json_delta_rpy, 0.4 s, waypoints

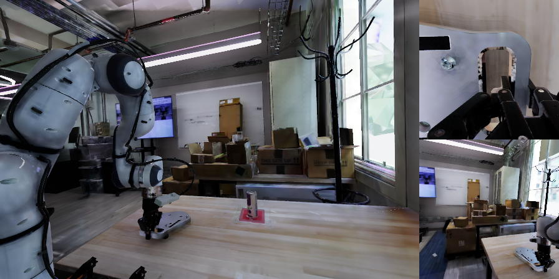R 418 4 34, -16 2 -99, -99 6 16, 20. Camera -210 -496 470, 95 30 -4, 30 -95 -6

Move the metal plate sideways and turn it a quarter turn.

{"arm": {"position": {"x": 27.9, "y": -15.1, "z": 4.5}, "rotation": {"roll": -1.0, "pitch": -2.2, "yaw": 3.2}, "grip": 0.00}}
